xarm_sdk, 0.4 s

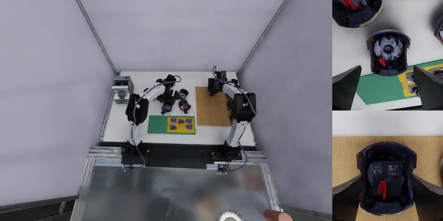R 506 -274 66, 65 -2 -76, -2 -100 1, 76. L 361 102 82, 26 -9 -96, -25 -97 3, 86. Camera -182 57 966, 47 5 -88, 4 -100 -3
right.set_servo_cartesian([506.3, -274.2, 65.6, 179.2, -40.3, -0.9])
right.set_gripper_position(733)
left.set_servo_cartesian([360.9, 102.5, 81.9, 178.5, -15.7, -14.0])
left.set_gripper_position(834)

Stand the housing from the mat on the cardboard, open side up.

right.set_servo_cartesian([509.5, -277.0, 37.2, 179.1, -38.8, 0.1])
right.set_gripper_position(621)
left.set_servo_cartesian([361.0, 102.5, 81.9, 178.6, -15.6, -14.1])
left.set_gripper_position(843)
